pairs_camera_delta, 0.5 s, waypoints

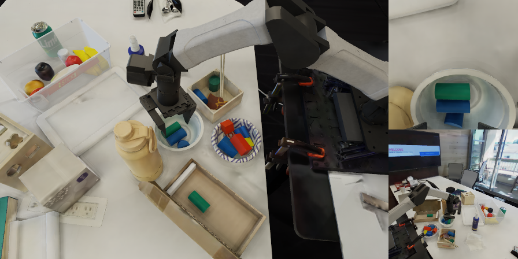R -53 -8 722, -10 48 87, 82 -46 35, 73. Camera 723, 0 -45 -89

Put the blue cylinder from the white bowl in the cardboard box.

position x=+1 y=+25 z=+40 rotation rx=-1.4 ry=+0.4 rz=-0.4 grip=-1
